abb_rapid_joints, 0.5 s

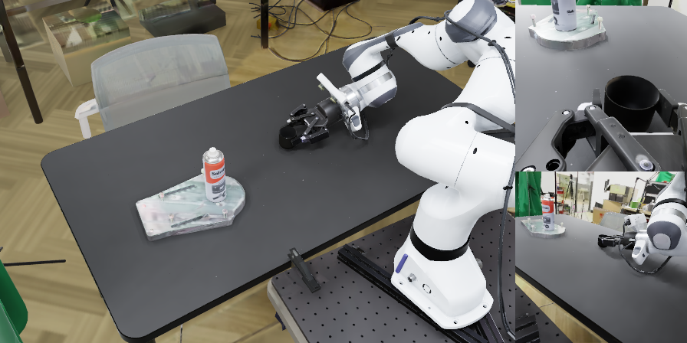R joints -59 68 42 -103 28 119 40, 550 41 44, 0 96 -27, 100 0 1, 60. Camera -455 654 1063, 63 -32 -70, -46 -89 0
MoveAbsJ [-58.7,68.0,41.5,-102.8,28.3,118.8,40.4], vmax, fine, tool0;
g_MoveTo 59.6;

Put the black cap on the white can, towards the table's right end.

MoveAbsJ [-58.7,67.3,41.4,-103.4,28.7,119.2,40.2], vmax, fine, tool0;
g_MoveTo 86.9;
